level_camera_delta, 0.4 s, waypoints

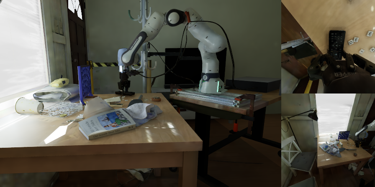R -131 261 1394, 0 100 0, -51 0 -86, 55. Camera 278, 0 19 98, 100 1 0

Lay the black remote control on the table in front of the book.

R504448491500500500460
